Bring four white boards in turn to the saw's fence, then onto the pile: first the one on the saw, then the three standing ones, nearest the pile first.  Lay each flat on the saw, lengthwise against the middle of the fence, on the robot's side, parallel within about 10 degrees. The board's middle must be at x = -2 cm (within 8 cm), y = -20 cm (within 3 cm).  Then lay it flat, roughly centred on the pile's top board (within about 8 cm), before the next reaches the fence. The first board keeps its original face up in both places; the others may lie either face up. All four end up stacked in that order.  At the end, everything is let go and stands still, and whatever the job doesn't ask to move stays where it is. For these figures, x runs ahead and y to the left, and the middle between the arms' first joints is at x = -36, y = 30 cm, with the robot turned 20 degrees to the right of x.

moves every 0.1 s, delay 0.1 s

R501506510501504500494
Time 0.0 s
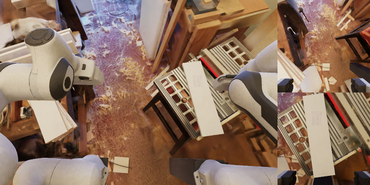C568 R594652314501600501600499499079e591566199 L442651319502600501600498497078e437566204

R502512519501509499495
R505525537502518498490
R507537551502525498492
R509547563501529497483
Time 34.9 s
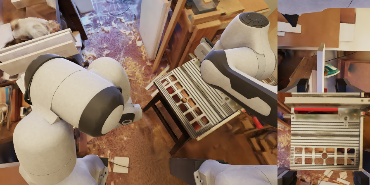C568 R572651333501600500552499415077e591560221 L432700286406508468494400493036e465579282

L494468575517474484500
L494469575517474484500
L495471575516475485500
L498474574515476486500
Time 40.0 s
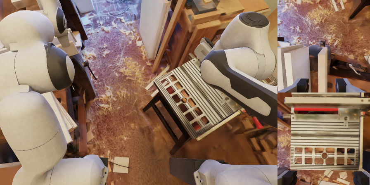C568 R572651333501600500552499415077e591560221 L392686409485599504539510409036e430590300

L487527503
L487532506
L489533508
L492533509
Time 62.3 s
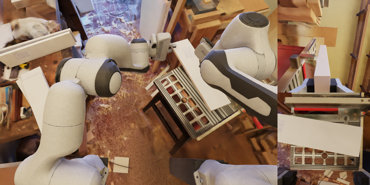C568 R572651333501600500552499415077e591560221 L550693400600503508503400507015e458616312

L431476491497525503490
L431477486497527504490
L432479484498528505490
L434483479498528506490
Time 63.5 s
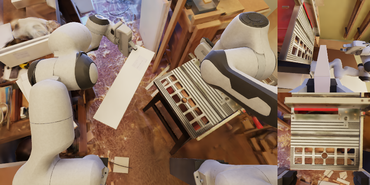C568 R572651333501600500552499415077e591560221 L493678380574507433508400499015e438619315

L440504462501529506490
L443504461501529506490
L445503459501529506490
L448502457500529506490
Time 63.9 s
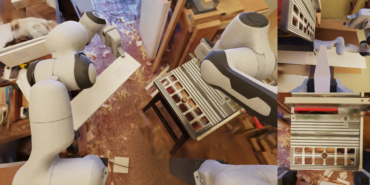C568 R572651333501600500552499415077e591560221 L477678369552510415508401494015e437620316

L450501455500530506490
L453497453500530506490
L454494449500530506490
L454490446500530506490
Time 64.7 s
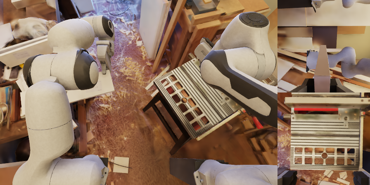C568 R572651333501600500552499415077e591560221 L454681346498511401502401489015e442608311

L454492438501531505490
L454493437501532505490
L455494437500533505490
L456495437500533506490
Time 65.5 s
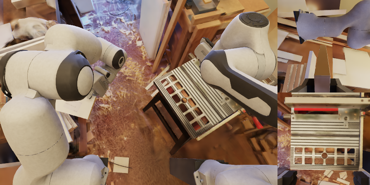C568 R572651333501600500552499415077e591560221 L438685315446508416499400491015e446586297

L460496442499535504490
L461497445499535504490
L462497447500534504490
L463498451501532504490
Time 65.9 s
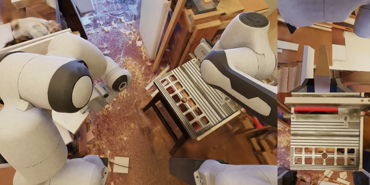C568 R572651333501600500552499415077e591560221 L431688298425503434498400496015e448580290

L463500455502530504490
L464503464502526503490
L465506471502522503490
L468509481502517503490
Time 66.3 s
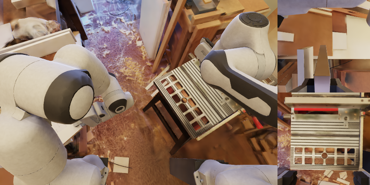C568 R572651333501600500552499415077e591560221 L424692284411501454499400499015e451577285

L470512488502513502490
L475514494502510502490e493509513
L477517496501507502490e493514518
L481517498501506502490
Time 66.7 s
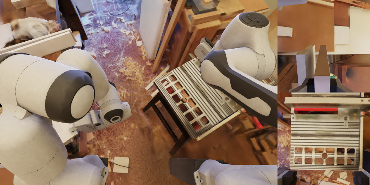C568 R572651333501600500552499415077e591560221 L419695280407501462499400500015e451577286

L483517498501504501490
L486513500501504501490
L487509503501504502490
L488507504501503501490
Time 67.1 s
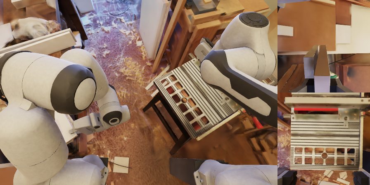C568 R572651333501600500552499415077e591560221 L418699278407500464500400500015e450581290

L488505504501503501490
L488504504500504500523
L488503503500504500523
L488503503500504500521
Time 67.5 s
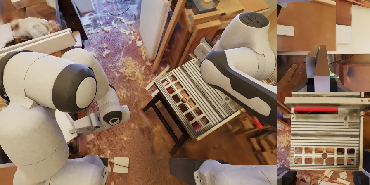C568 R572651333501600500552499415077e591560221 L418699279407500464500400499026e450581291

L489503501
L492503499
L496503497
L499503497
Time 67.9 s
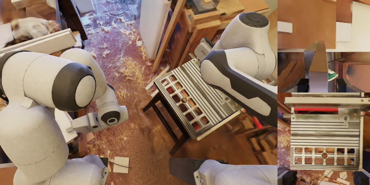C568 R572651333501600500552499415077e591560221 L415699280406499466501400499036e449582292

L501503499
L505503500
L508502500
L508501500
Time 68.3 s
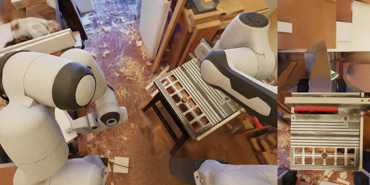C568 R572651333501600500552499415077e591560221 L414700279406499467501400500036e449582292

L508501500
L507500500
L507500500
L507500500
L507500500
L506500500
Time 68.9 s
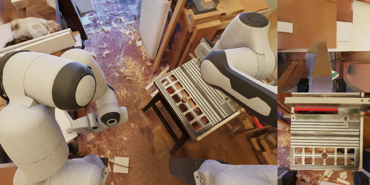C568 R572651333501600500552499415077e591560221 L415700279406500467500400500036e449582292

L505500500
L504500499
L503500499
L502500499
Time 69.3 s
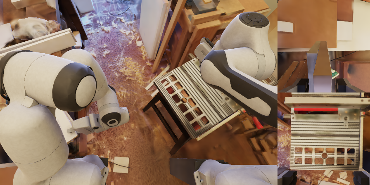C568 R572651333501600500552499415077e591560221 L416700279405500468500400500036e450582292

hold
hold
hold
hold
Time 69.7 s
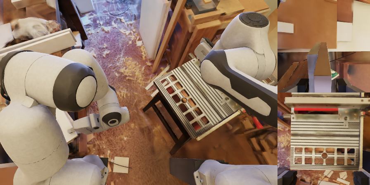C568 R572651333501600500552499415077e591560221 L416700279406500467500400499036e450582292

hold
L505500502
L510499504
L519499507
L527499510
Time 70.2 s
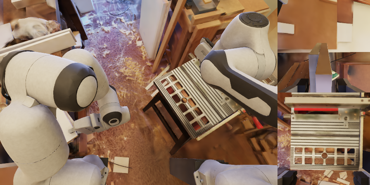C568 R572651333501600500552499415077e591560221 L418701279406501466500400499036e451582292

L537497514
L543496517
L544493524500499500500
L542490529500497499500
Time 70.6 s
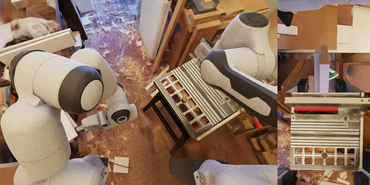C568 R572651333501600500552499415077e591560221 L428701283406502466499400497036e454583292

L528484542504491495500
L515478552507486492500
L501472561511481489500
L491465567514478486500
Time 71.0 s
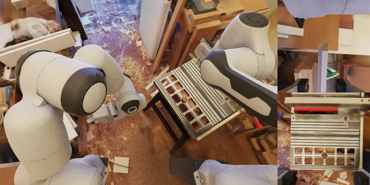C568 R572651333501600500552499415077e591560221 L439699294409508459495401491036e455583291

L485460570516476484500
L483459570517476483500
L485461568518477483500
L487463567518478483500
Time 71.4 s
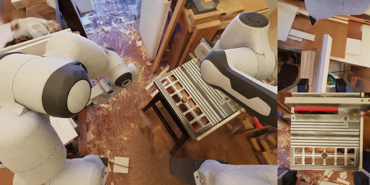C568 R572651333501600500552499415077e591560221 L436691314423527442487405473036e447578288

L489466567518478483500
L489467567517479483500
L487470568518479484500
L486471568519480485500
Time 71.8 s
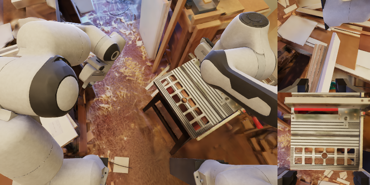C568 R572651333501600500552499415077e591560221 L434682334445549433483414451036e442575285

L484476568520480487500
L482480569521481488500
L480487570522482491500
L479492570523481493500
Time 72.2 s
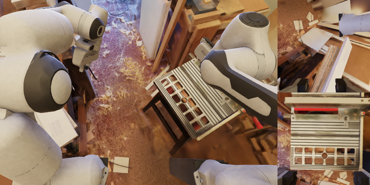C568 R572651333501600500552499415077e591560221 L430675354466570437485430430036e437576287

L478497570524481496505
L477499569524481498505
L475500569525481499506
L474500569525482500500
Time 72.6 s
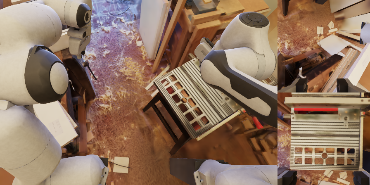C568 R572651333501600500552499415077e591560221 L424675374481585451499450414039e433580291

L473499569526482501500
L472498568526482501500
L472498567525483501505
L472499566524484501505
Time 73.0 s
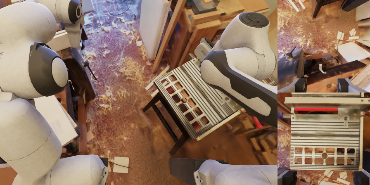C568 R572651333501600500552499415077e591560221 L417677394487595472517474405042e430586296

L471500563522486501500
L470502561520487501500
L469504556517489502500
L468506553514491502500
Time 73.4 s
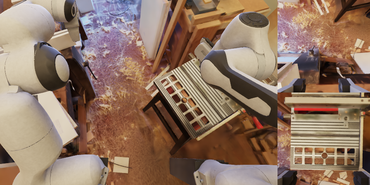C568 R572651333501600500552499415077e591560221 L410680411488599491532495406044e427593301

L469507548511494503500
L469507545510496503500
L473503539508497503500
L476500532507498503500
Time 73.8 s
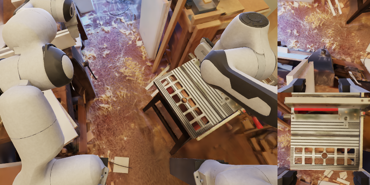C568 R572651333501600500552499415077e591560221 L402685422487599499540505408044e425603307

L483494523505499502500
L487490515504500502500
L490487510503501502500
L491485506
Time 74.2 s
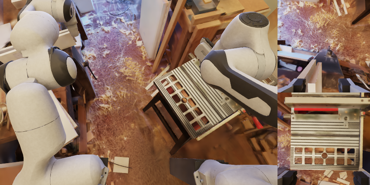C568 R572651333501600500552499415077e591560221 L399688428486599503542508410044e424610311

L492485504
L492486503
L493488502
L494491500
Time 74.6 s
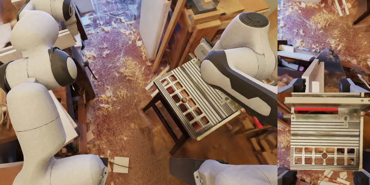C568 R572651333501600500552499415077e591560221 L398686429486599504542510410044e424610311

L496494499
L498497497
L499498497
L500498497
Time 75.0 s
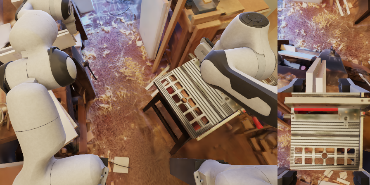C568 R572651333501600500552499415077e591560221 L397685430486599505542511410044e423610311

L500498497
L500499497
L501500498
L501500498
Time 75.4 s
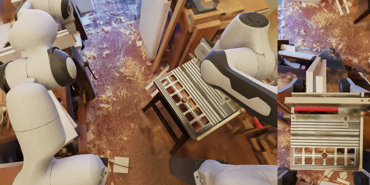C568 R572651333501600500552499415077e591560221 L397684430485599505541511409044e423610311

L501501498
L502501498
L502501499
L501500499
hold
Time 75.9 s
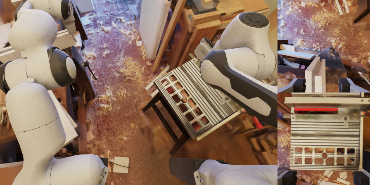C568 R572651333501600500552499415077e591560221 L397685429485599504541510409044e423610310

hold
hold
hold
hold
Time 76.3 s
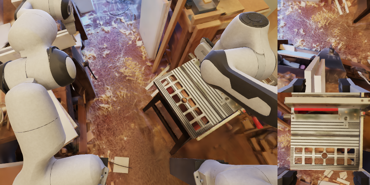C568 R572651333501600500552499415077e591560221 L397685429485599504540510409044e424610310

L502506505
L504511508
L507520514
L510528519502499500500
L509534522
L507536524503498501500
L503534521503498501500
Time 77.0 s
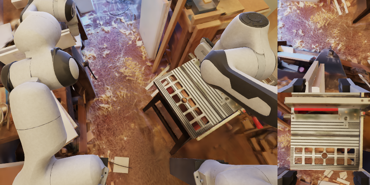C568 R572651333501600500552499415077e591560221 L400690430485599503539509409044e424613312

L500532518503498501500
L497528514503498501500
L495526512503498501500
L490519508503497501500
